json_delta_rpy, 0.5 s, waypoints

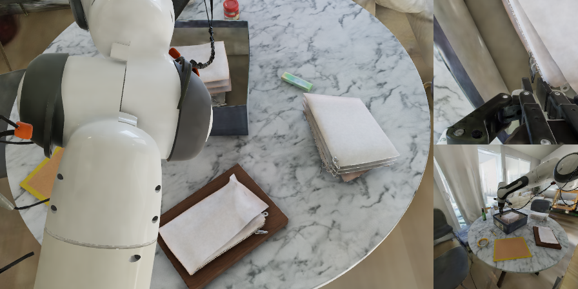R 790 72 113, 10 6 -99, -91 41 -7, 14. Camera -10 -192 869, 55 10 -83, 5 -99 -9

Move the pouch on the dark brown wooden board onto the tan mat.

{"arm": {"position": {"x": -19.7, "y": -9.0, "z": 49.4}, "rotation": {"roll": 0.4, "pitch": 0.2, "yaw": -0.3}}}
